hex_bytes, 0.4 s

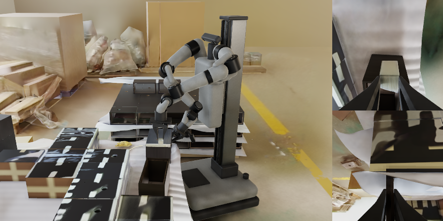R 32 812 1705, -60 80 3, -5 0 -100, 9. L -27 642 1388, -1 100 -2, 100 1 -5, 23. Camera 851, 0 34 94, 100 0 0

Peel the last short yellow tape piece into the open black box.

800800800800800800FFF5337C88038097EF810C91
